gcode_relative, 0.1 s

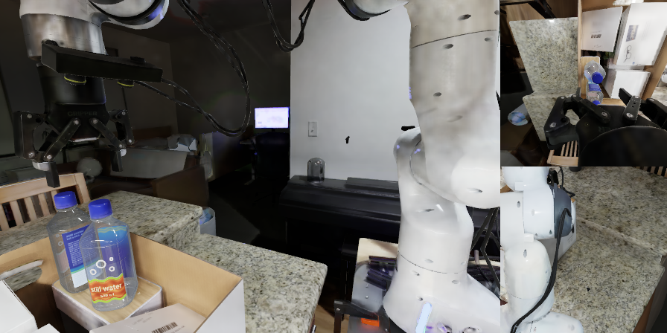R 512 314 386, 3 0 -100, 7 100 1, 88. Camera 121 533 489, 43 -87 -24, -90 -44 -3

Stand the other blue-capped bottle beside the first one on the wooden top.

G91 G1 X2.9 Y-0.6 Z4.3
